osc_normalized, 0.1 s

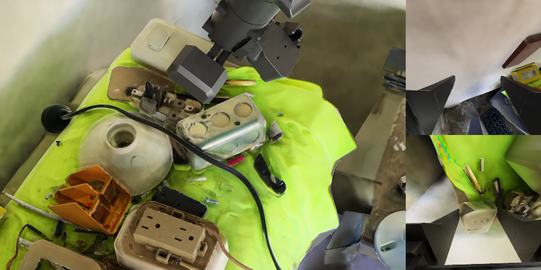R 466 -352 25, 36 18 -91, -32 95 6, 66. L 347 405 292, 78 2 -62, 1 -100 -2, 86. Camera 9 51 806, 40 -35 -84, -68 -74 -2

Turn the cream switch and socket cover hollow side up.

[-0.001, 0.000, 0.051, -0.018, -0.028, 0.034, -0.48, 0.000, 0.000, 0.000, 0.000, 0.000, 0.000, -1.00]
